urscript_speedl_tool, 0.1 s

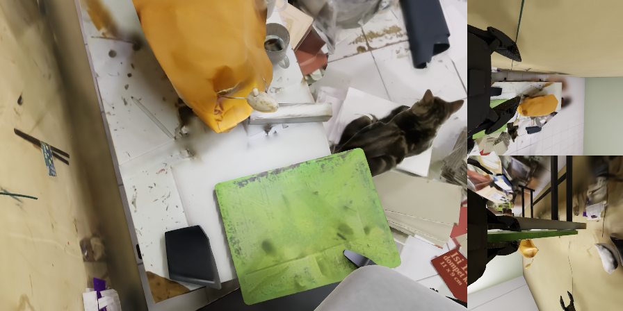R 242 1014 46, -81 -5 58, 4 -100 -3, 17. L -293 369 159, -17 82 55, 95 0 30, 92. Camera 1029, 0 97 25, 100 0 0

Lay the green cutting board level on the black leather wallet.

speedl(in_tool([0.003, 0.076, 0.007, 0.00, 0.00, 0.00]), a=5) # right
rq_move(255) # right
speedl(in_tool([0.000, 0.000, 0.000, 0.00, 0.00, 0.00]), a=5) # left
rq_move(0) # left
